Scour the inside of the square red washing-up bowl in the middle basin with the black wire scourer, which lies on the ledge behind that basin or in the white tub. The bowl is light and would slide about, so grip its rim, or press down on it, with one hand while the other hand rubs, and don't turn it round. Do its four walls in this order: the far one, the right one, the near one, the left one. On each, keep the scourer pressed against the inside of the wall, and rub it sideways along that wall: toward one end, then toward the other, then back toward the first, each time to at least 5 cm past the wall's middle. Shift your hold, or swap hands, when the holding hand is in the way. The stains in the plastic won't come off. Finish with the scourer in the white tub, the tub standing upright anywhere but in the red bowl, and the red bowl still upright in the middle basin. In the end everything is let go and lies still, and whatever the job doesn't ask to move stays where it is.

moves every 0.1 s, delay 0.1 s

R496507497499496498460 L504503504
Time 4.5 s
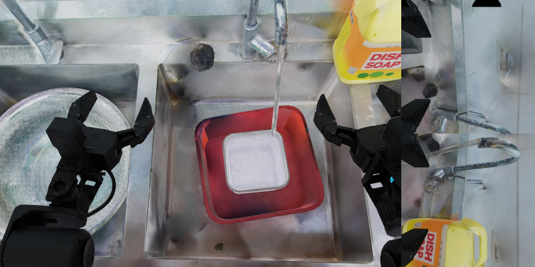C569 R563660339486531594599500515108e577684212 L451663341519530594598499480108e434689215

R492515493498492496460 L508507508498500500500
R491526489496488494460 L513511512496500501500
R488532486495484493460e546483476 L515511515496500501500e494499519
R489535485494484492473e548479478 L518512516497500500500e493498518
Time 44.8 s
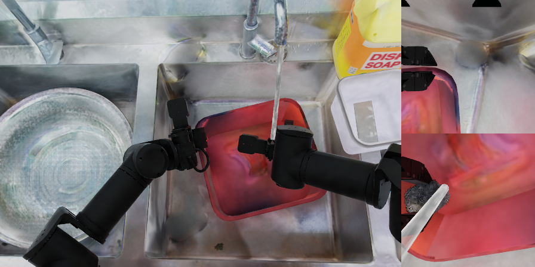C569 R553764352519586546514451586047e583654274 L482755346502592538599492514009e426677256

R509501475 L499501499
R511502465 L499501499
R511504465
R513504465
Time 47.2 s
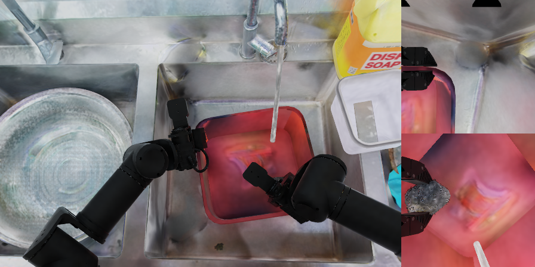C569 R544764308502596527566478572047e599667250 L481755346502592538599493514007e426677256

R480499493496515514490
R482500492496515513490
R482500493496515513490
R481499492495515514490
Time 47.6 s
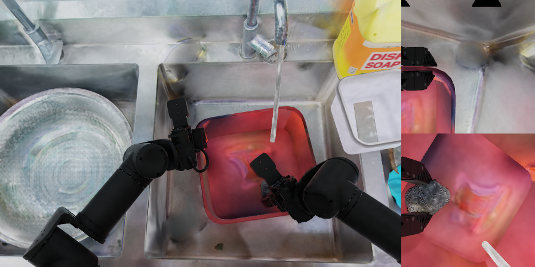C569 R538764305490597522582496556047e600670244 L481755346502592538599493514007e426677256

R482499492495515513490
R483499493496515513490
R481499492496515514490
R482499492495515513490
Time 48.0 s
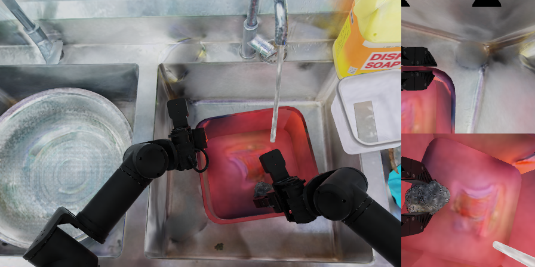C569 R532764302477595519592515537047e600672238 L481755346501592538599493514007e426677256

R485499489496512511490
R488500487498509508490
R490500486498506506490
R493499493499503504490
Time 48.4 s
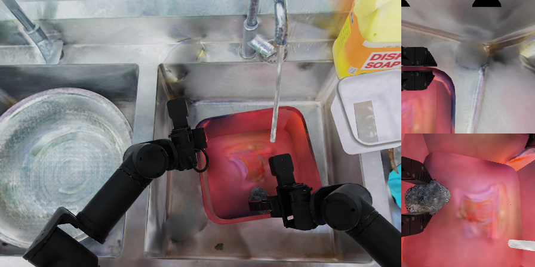C569 R528765297469593518593527524047e601674231 L481755346501592538599493514007e426677256

R496498496
R497498495
R497499493
R497499493
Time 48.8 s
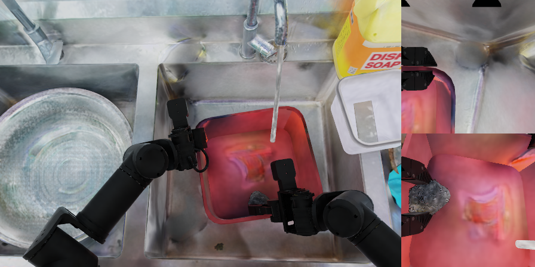C569 R529765295468593519593527523047e602674229 L481755346502592538599493514007e426677256

R497500492
R497501491
R497501492
R497501493
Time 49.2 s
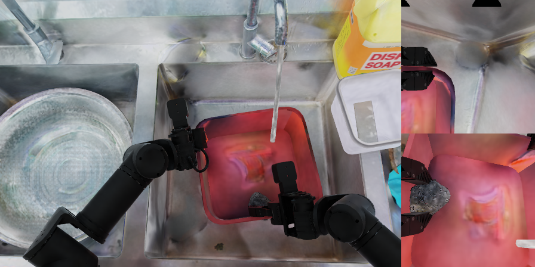C569 R529764295468592520593528523047e602674227 L481755346502592538599493514007e426677256

R497502493
R497502493
R497502494
R497502494
R497502494
R497502494
R491502489496500501490
R485502484493500501490
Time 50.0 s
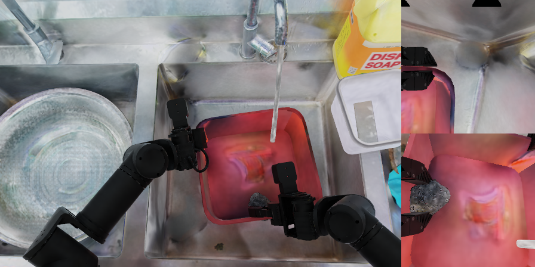C569 R528764293468593519593528522047e601675228 L481755346502593538599492514008e426677256

R473501486491500503490
R464501492491500504490
R470499495495500504490
R468498496495499504490
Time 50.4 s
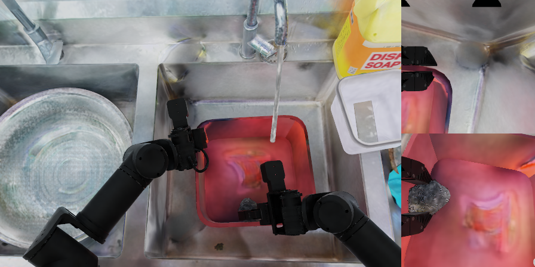C569 R518765290465593510593533519047e594677231 L481755346501593538599493514009e426677256

R464499495493500504490
R468497495495500504490
R477498495498499503490
R480499495
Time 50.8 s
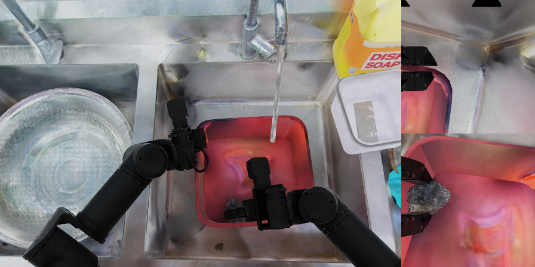C569 R510765290463593505592536516047e589679234 L481755346501593538599493514009e426677256

R491499496
R504499496499500501490
R521499498499500498490e509498494
R532500499500500497490
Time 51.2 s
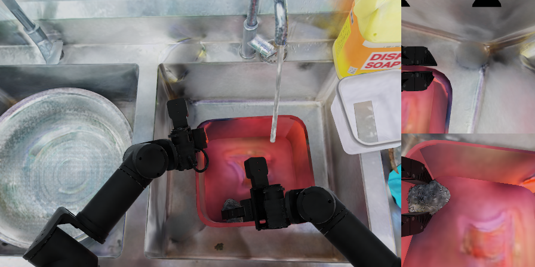C569 R512764290463593504592536517047e590679234 L481755346502593538599493514009e426677256

R530502498500500497490
R531502498499500497490
R533501499499500497490
R537501500500500496490
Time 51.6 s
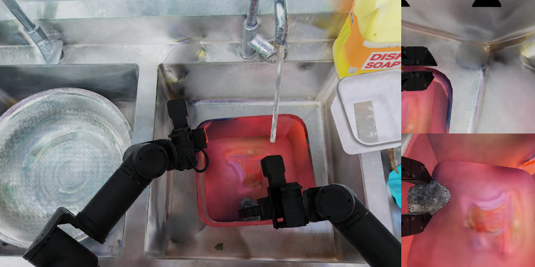C569 R526765291468595505594531516047e596676233 L481755346502593538599493514009e426677256

R524500499
R523500499500500498490
R529500500500500497490
R531501500500500497490
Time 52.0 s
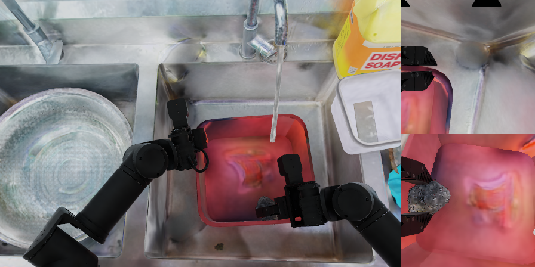C569 R538765292472596505595527516047e602673232 L481755346502593538599493514009e426677256

R522500500
R518500500499500498490e504498496
R502500498499500499490e496504496
R485500497500501502490
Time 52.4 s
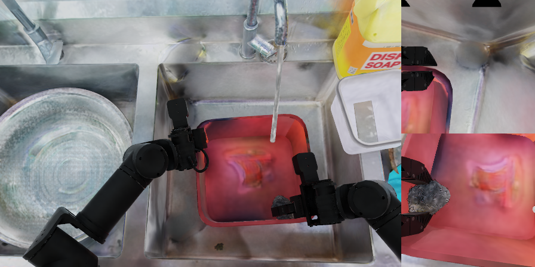C569 R546765292476597505596523516047e604672231 L481755346502593538599493514009e426677256

R468499496500500505490
R460499496500500505490
R461499496499500505490
R461499495499499505490
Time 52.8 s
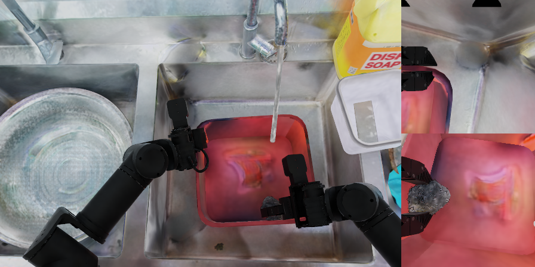C569 R534765291471596505595528516047e599675231 L481755346502593538599493514009e426677256

R460499495499499505490
R456499495499500505490
R468499495499500504490
R467499494499499504490
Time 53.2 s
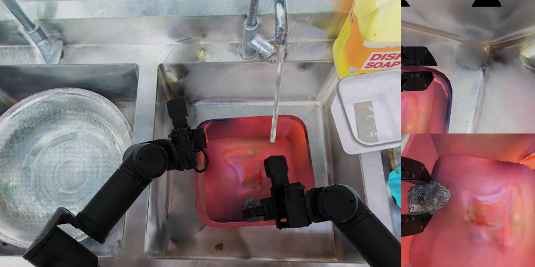C569 R521765290467594505593532516047e592678232 L481755346501593538599493514009e426677256

R462500494499499504490
R460498494499499505490
R468498493499499504490e482507497
R473499493499499504490e484506497
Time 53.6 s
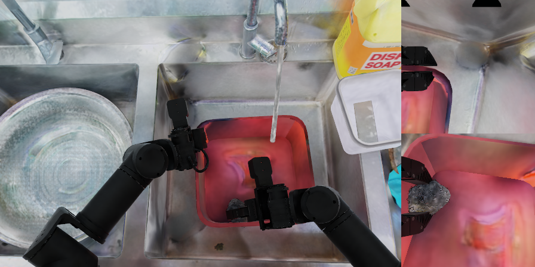C569 R510765290464593505592535517047e587680233 L481755346501593538599493514009e426677256

R486499507499499503490
R499500521500499502490
R499498526505492503490
R495496524509486504490
